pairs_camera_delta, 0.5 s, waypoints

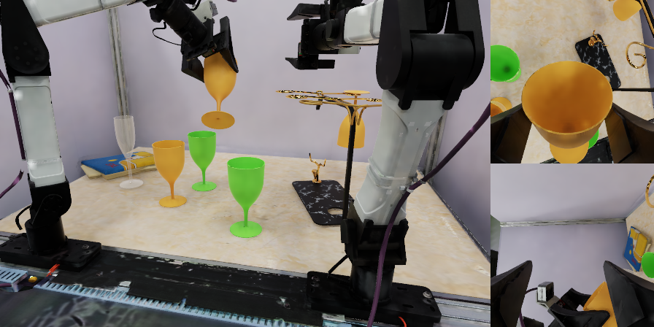R 120 -309 818, -25 -28 93, 0 96 29, 86. L -62 -224 803, 51 35 78, 86 -23 -46, 81. Camera 403, 0 -94 -33

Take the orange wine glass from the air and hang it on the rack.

R: position x=+10 y=-1 z=+7 rotation rx=+1.3 ry=+3.7 rz=+1.2 grip=+1 | L: position x=+7 y=-47 z=+13 rotation rx=+2.3 ry=-5.8 rz=-28.7 grip=-11
